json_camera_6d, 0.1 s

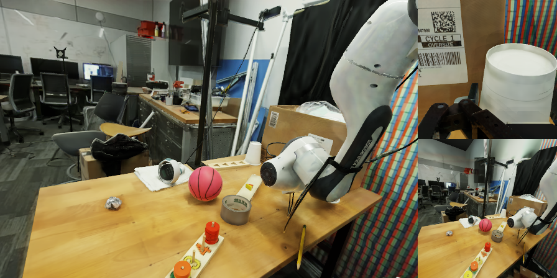R 451 157 743, 84 17 51, 45 31 -84, 74. Camera 418, 10 -95 -30
{"arm": {"position": [0.451, 0.157, 0.743], "rotation": [0.299, -0.936, -0.186, 0.450, 0.311, -0.837], "gripper": 0.074}}

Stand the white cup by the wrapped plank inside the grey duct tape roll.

{"arm": {"position": [0.450, 0.157, 0.744], "rotation": [0.299, -0.935, -0.190, 0.446, 0.313, -0.838], "gripper": 0.074}}
